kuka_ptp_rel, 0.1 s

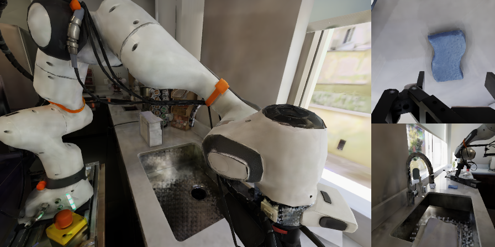R joints -43 28 -7 -102 20 140 -58, 473 -515 111, 23 -3 -97, 10 99 0, 80. Camera 179 -613 490, 43 84 -33, 89 -44 5

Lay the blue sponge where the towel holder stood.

END
